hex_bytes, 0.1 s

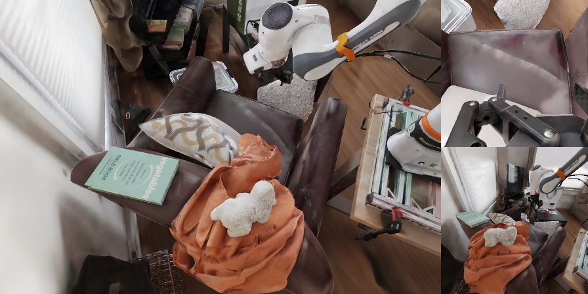R 190 619 660, 17 91 37, 89 2 -46, 89. Camera 1047, 0 86 51, 100 0 0

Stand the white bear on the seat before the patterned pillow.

7218576EE8027D8832000
